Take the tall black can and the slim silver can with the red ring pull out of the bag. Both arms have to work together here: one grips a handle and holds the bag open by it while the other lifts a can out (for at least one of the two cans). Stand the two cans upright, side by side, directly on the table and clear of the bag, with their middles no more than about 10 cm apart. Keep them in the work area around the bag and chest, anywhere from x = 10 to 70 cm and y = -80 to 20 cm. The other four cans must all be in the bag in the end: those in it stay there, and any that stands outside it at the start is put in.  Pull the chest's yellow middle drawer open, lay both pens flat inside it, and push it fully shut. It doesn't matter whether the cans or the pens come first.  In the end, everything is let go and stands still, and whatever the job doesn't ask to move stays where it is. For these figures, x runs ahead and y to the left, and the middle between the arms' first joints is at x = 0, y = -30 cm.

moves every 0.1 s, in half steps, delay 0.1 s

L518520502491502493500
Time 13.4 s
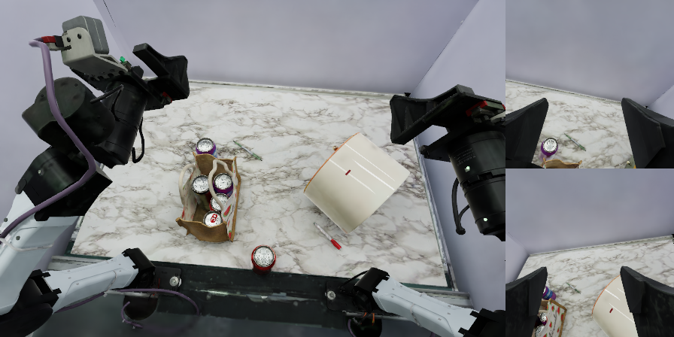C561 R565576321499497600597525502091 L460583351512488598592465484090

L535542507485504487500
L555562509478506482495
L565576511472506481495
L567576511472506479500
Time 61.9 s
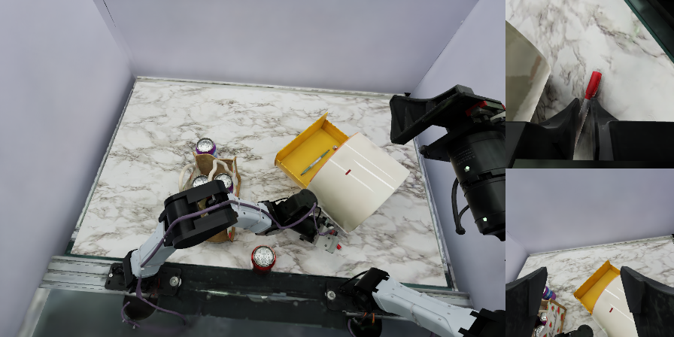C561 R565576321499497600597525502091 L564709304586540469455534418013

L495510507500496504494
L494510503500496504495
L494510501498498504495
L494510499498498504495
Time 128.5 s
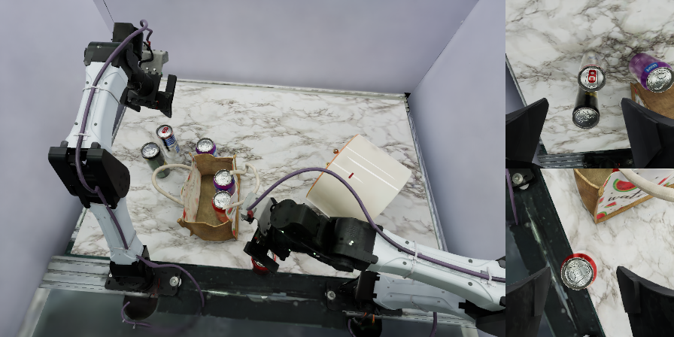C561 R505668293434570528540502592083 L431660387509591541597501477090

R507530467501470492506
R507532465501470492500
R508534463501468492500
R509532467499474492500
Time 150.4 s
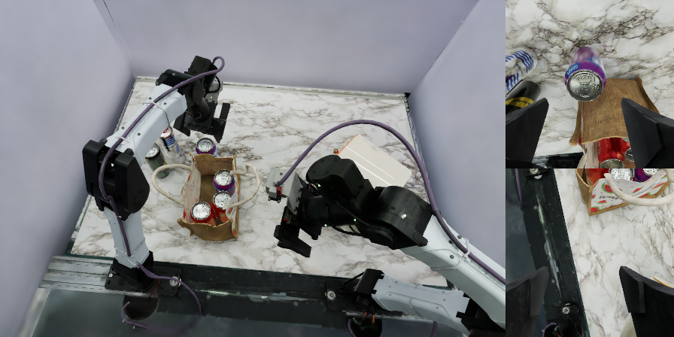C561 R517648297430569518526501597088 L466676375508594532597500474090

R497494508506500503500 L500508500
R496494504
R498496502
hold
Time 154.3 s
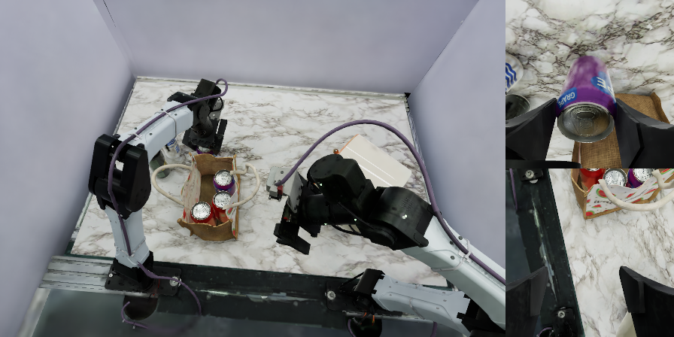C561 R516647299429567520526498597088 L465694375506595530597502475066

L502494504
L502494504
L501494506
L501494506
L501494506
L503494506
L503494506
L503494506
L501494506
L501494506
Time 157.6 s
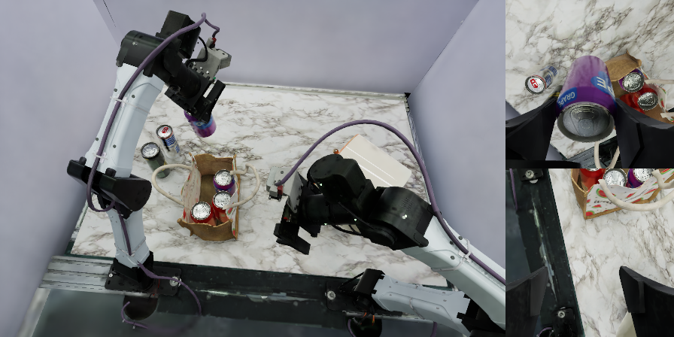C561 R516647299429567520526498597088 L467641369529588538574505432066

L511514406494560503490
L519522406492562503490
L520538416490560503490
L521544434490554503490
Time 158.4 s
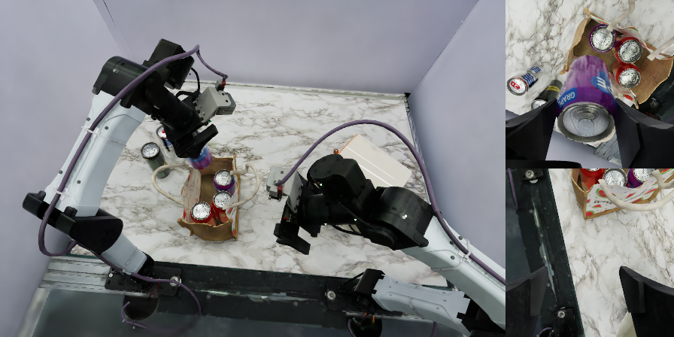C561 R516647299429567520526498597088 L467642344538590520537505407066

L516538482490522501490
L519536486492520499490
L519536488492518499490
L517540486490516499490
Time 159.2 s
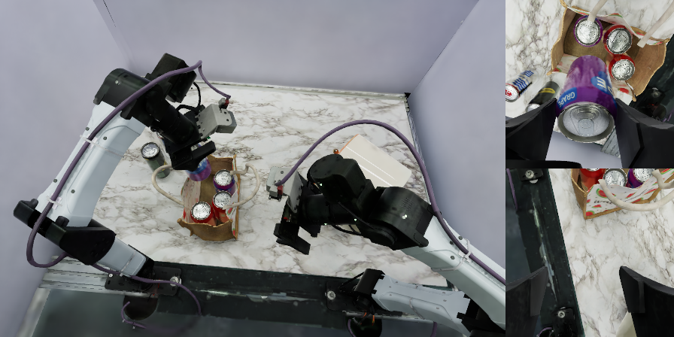C561 R516647299429567520526498597088 L467645339539591514526504403066

L518530502490508499490
L518530502490508499490
L518530502490506499490
L516528502490506499490
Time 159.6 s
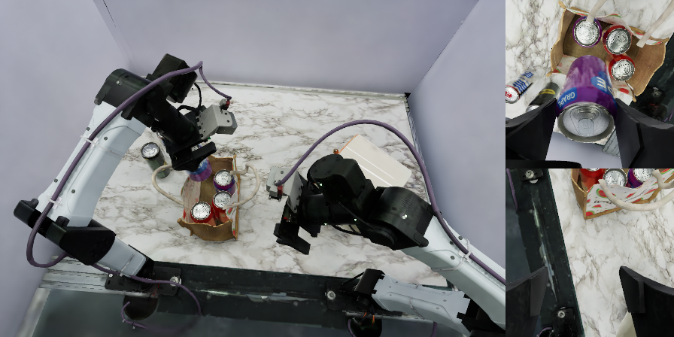C561 R516647299429567520526498597088 L467646338539591513524504403066

L513522505492504499490
L509516507
L505512506
L500506502
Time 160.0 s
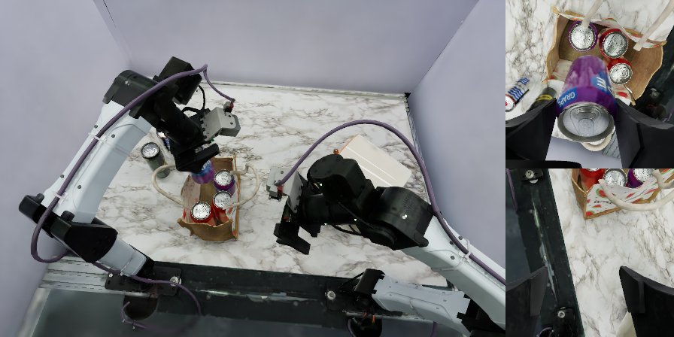C561 R516647299429567520526498597088 L469648339540591509522500402066

hold
L498498498
L498498496
L498498496
hold
L498498498
L498498498
hold
L498498496
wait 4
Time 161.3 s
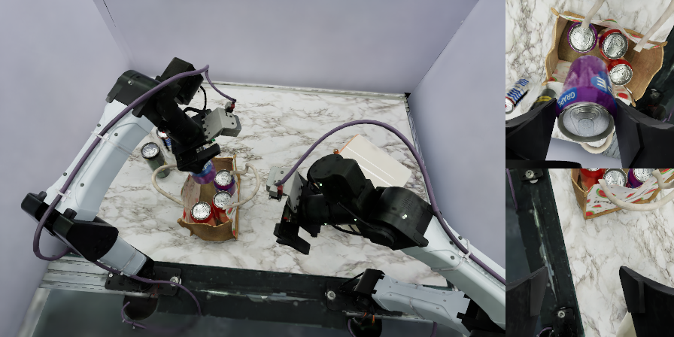C561 R516647299429568520526498597088 L469649339540591508521500402066

hold
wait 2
L500508502502508504490
L500516502503516508490
L502530502501528514490
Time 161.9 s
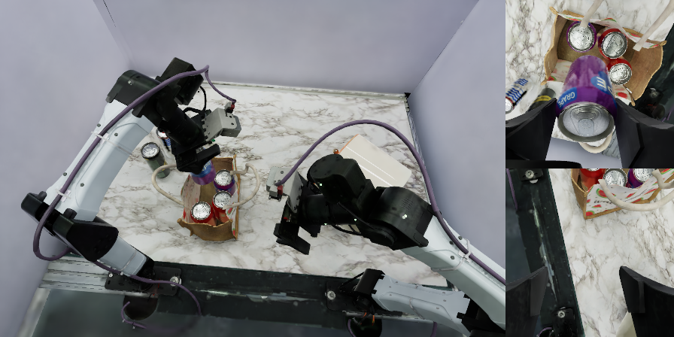C561 R516647299429568520526498597088 L469649338540591508521499402066

L502544500502536518490
L498554500500536518490
L492558501499532514490
L486552505501528510490
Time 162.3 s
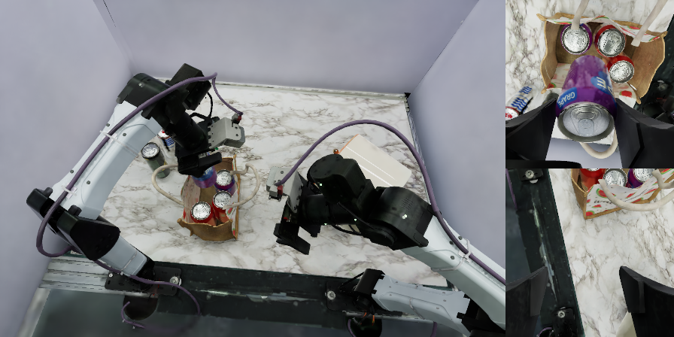C561 R516647299429568520526498597088 L470653337537593502506500400066

L487548507505526506490
L489542509506520503490
L489538507506514501490
L489530507508508499490
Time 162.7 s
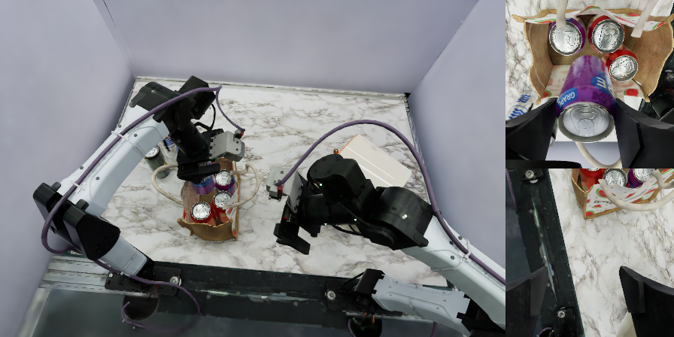C561 R516647299429568520526498597088 L469661336533594495495497400066

L491524507508504497490
L491524507508502497490
L493524507508500497490
L493528507506500497490
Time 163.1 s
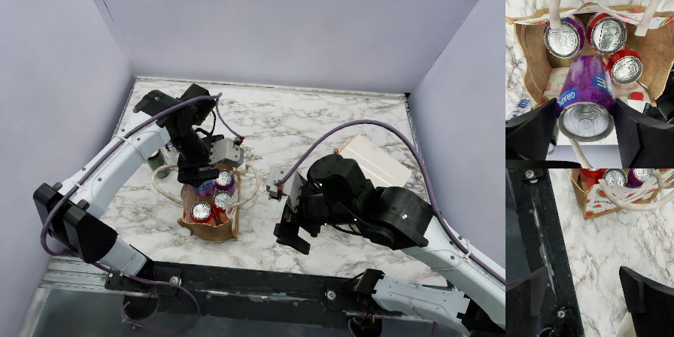C561 R516647299429568520526498597088 L469665336533594495492498400066

L493528509506500497490
L495534511508500497490
L497540512508500497490
L497548510508500497490
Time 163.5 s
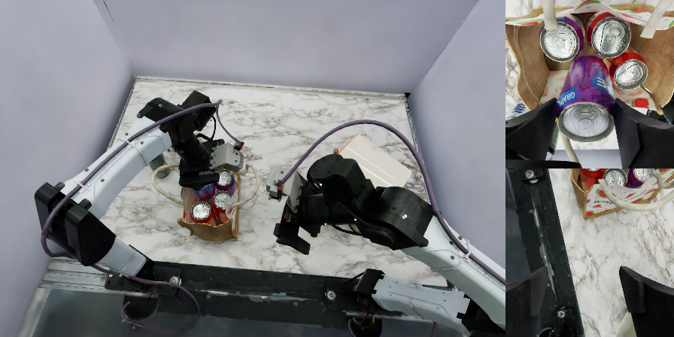C561 R516647299429568520526498597088 L469671336533594495492498400066

L497552510508500497490
L497556508508500497490
L497556508508500497490
L497536508508500497490
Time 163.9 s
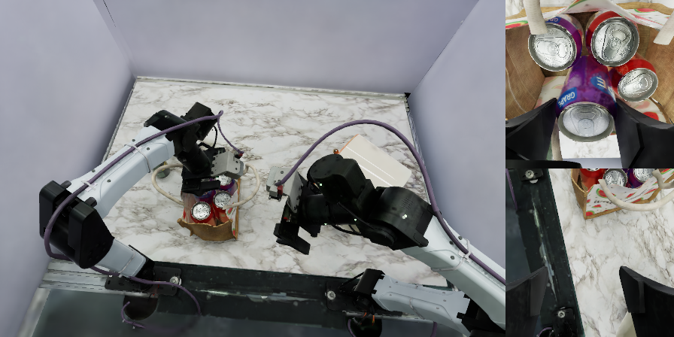C561 R516647299429568520526498597088 L468680336532594495492497400066

L497532508508500497490
L495528507506500497490
L494532503
L492524501
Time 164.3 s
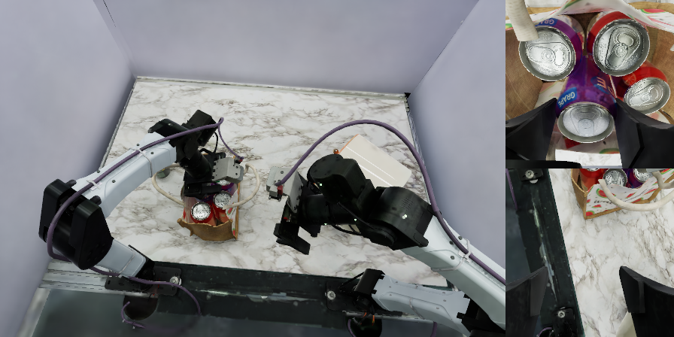C561 R516647299429568520526498597088 L468685336533594496492498400066

L494520505
L495516507
L494518505
L494520505502500500490
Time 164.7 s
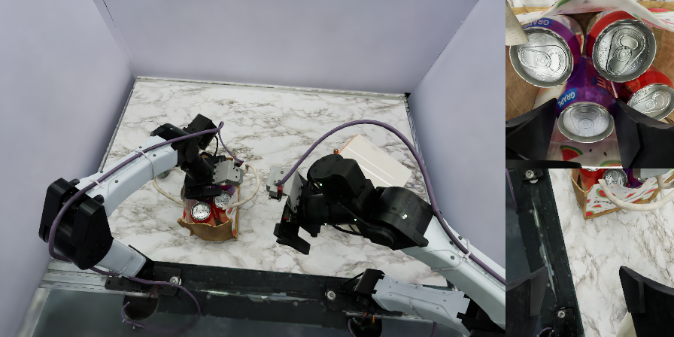C561 R516647299429568520526498597088 L468688336533594496492499400066

L494522505
L494524505
L494522503
L494518503
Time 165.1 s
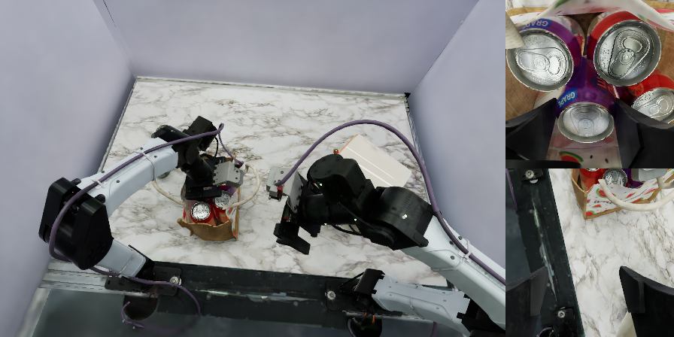C561 R516647299429568520526498597088 L468690336533594497492499400066

L494516503
L494514503
L494514503
L492514503
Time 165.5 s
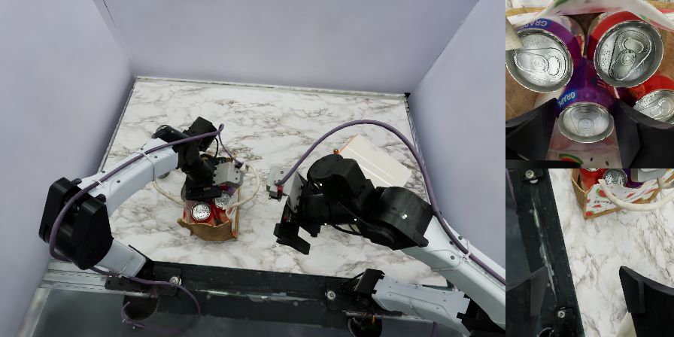C561 R516647299429568520526498597088 L468691336534594497492500400066

L494512503
L494508503
L494506501
L494504501
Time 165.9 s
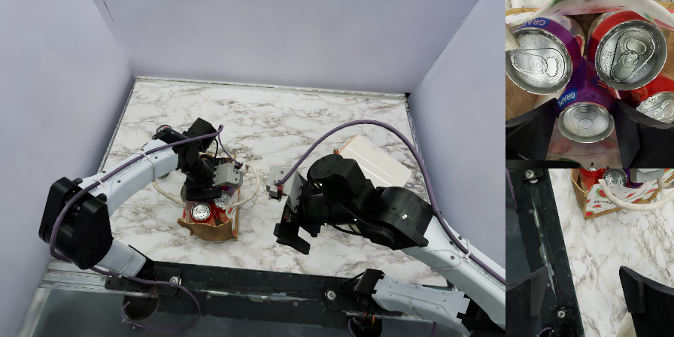C561 R516647299429568520526498597088 L468692336534594497492500400066

L494504501
L494502501
L494502501
L494502501
L494500499
L494500499
L496500498
L496500498
L496500500
L496500498
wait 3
L498500498500498502514
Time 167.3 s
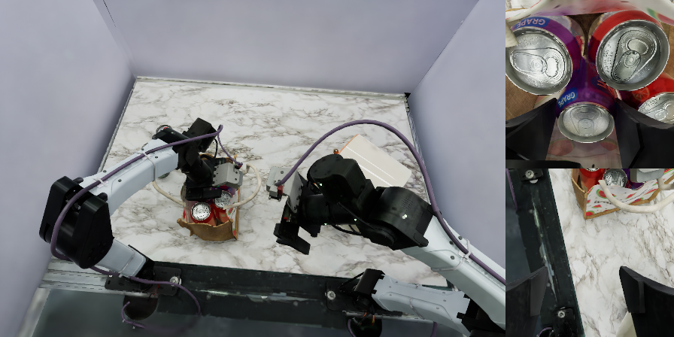C561 R516647299429568520526498597088 L468692336535594497491500400066

L498500500500498502510
L498500500500500502509
L504500496
L506498495
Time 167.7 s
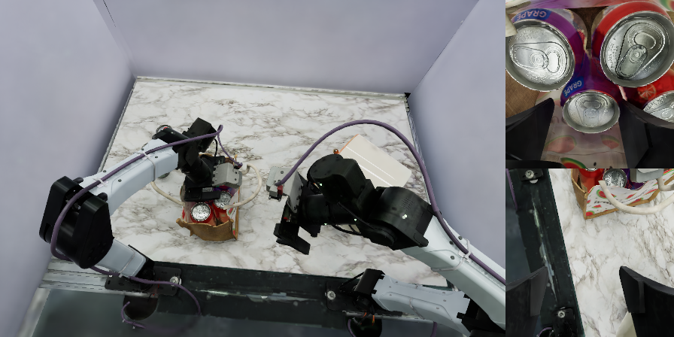C561 R516647299429568520526498597088 L467692337532595498492501400076

L508498497
L506486495496500498500
L503474494
L503454494494500499500
L504438496
L504416496494500501500
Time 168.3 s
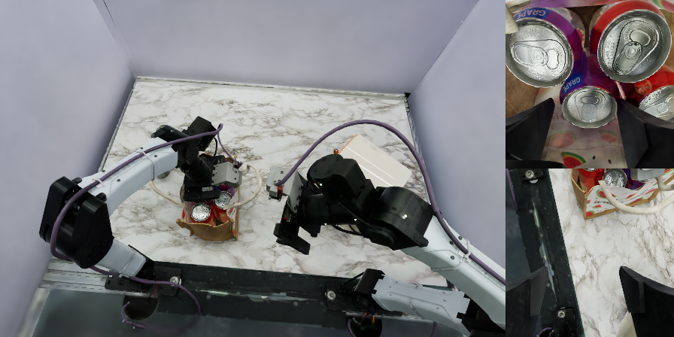C561 R516647299429568520526498597088 L467689337531595497492500400075

L499410488490500501500
L497390488490500501500
L495376488488502503500
L495378494491496495500
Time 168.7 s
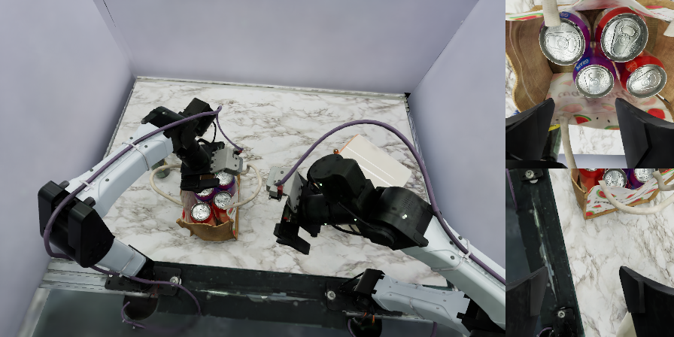C561 R516647299429568520526498597088 L468674338532595498492501400075

L494388497493492489500
L485416489494482479500
L482432486493474471500
L474442483494468464508
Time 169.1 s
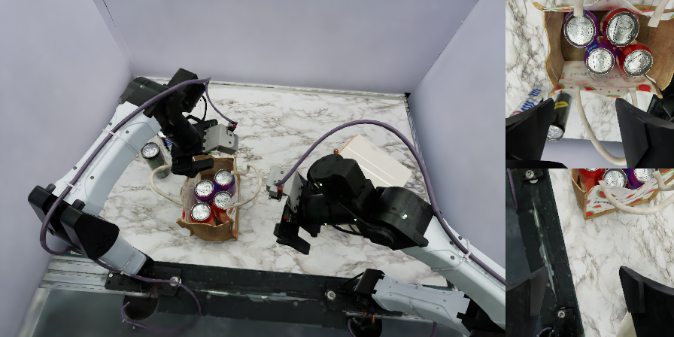C561 R516647299429568520526498597088 L466657341536593501498502400075

L470430483500464460508
L468422481504462457514
L468422481506462457509
L486446485503476468506
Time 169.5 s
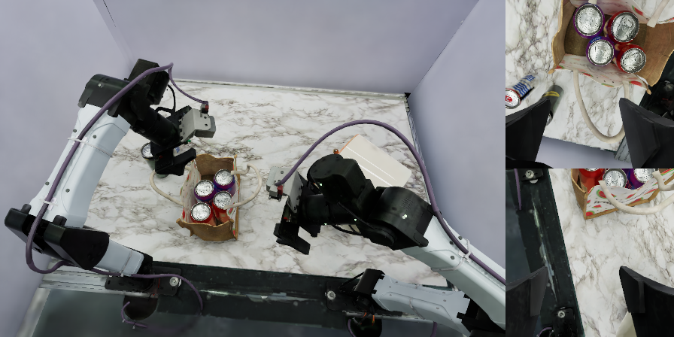C561 R516647299429568520526498597088 L458649340547587511519502402087

L503466490500488476500
L519482492498500484500
L520486496499502486500
L518488498499502488500
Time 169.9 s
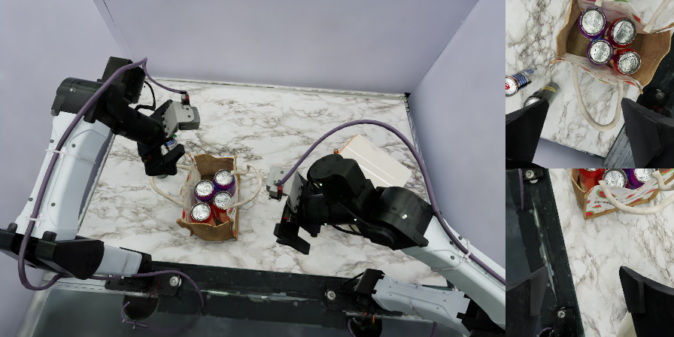C561 R516647299429568520526498597088 L455645339553583516527502404090

L516488498499502490500
L514490501501500492500
L510492501501500494500
L506494501
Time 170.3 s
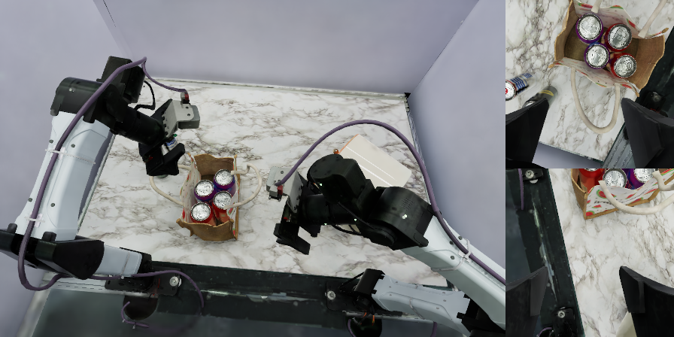C561 R516647299429568520526498597088 L456644338556582515527500404090

L504496504
L500496504
L500498504
L500498504
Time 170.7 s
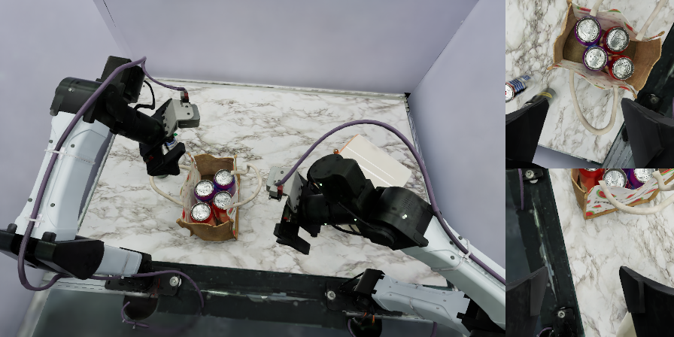C561 R516647299429568520526498597088 L457643338557581515527499404090

L500500504
L500500504
hold
hold
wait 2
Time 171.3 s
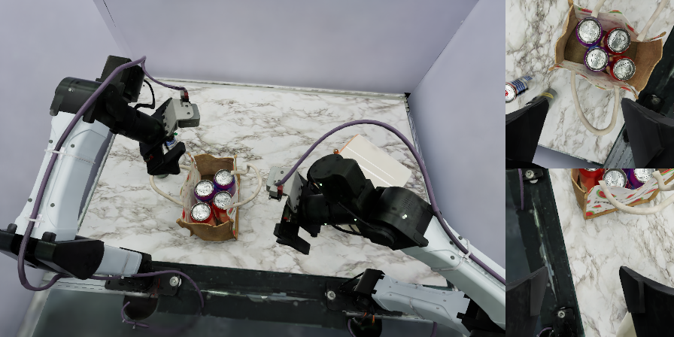C561 R516647299429568520526498597088 L457643339557580516527500404090

hold
hold
hold
hold
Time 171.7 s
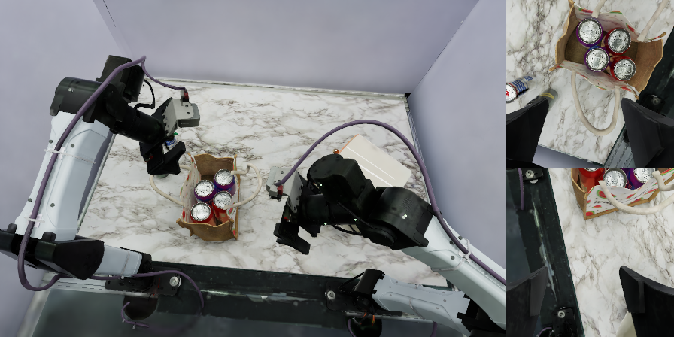C561 R516647299429568520526498597088 L457643339557580516527500404090

hold
hold
hold
hold
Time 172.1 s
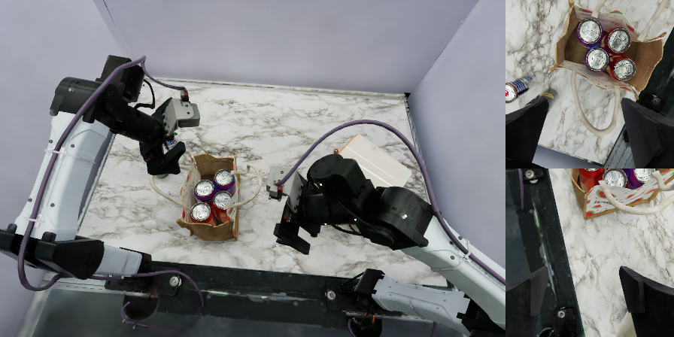C561 R516647299429568520526498597088 L457643339557580516527500404090

hold
hold
hold
hold
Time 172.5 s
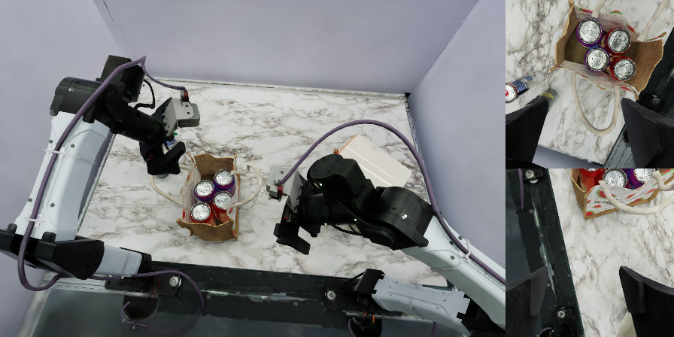C561 R516647299429568520526498597088 L457643339557580516527500404090

done
